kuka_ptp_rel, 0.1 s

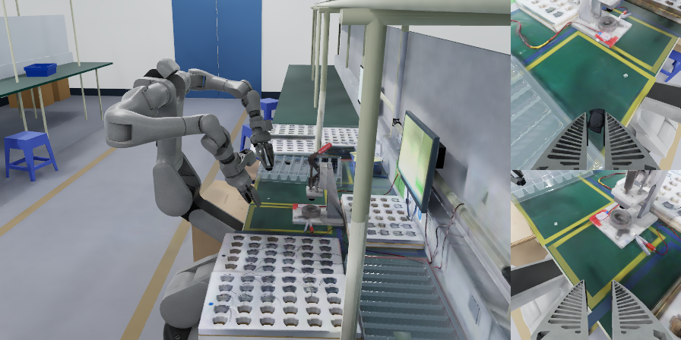R joints -152 -85 61 -138 73 -55 12, 365 -204 115, 33 40 -86, 77 -64 0, 43. L joints 150 82 -58 -127 -56 50 -33, 385 272 102, 30 -41 -86, -78 -63 3, 28. Camera 539 -1765 818, -10 93 -34, 99 11 0

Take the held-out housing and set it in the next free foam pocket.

R: PTP_REL {A1 4.33, A2 -1.38, A3 -3.34, A4 0.51, A5 -1.25, A6 0.36, A7 1.88}
R: GRIP(43.6)
L: PTP_REL {A1 -0.68, A2 1.95, A3 1.13, A4 0.20, A5 -0.24, A6 -0.98, A7 -0.02}
L: GRIP(23.8)
